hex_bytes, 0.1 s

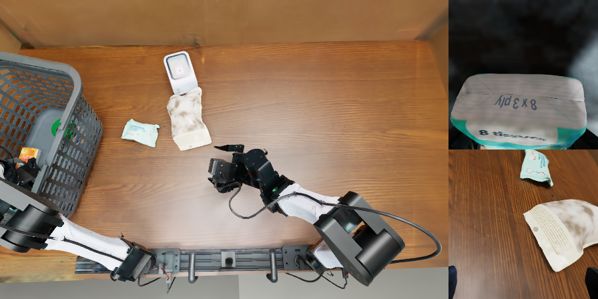R -29 820 222, -78 48 41, 21 -42 89, 96. L -636 857 121, -37 89 -28, 82 17 -54, 55. Camera 902, 0 95 31, 100 0 0

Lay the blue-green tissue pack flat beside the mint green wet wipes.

7F47CC7568B18CF8C60687FB7FC7FE7F57FC80083D
